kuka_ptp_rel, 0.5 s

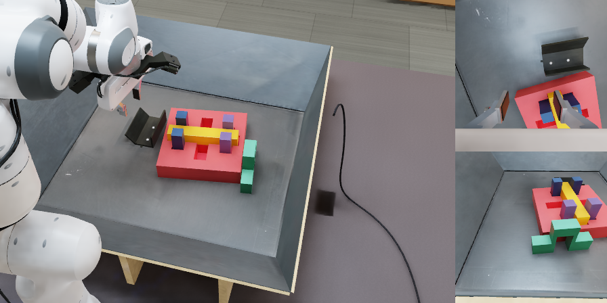R joints 6 4 0 -133 2 137 -32, 510 52 201, -1 3 -100, 99 -15 -2, 61. Camera -331 -448 1076, 64 18 -75, 27 -96 0

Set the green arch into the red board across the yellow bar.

PTP_REL {A1 -2.99, A2 1.06, A3 -3.64, A4 -0.07, A5 -0.25, A6 1.52, A7 7.17}
GRIP(59.9)
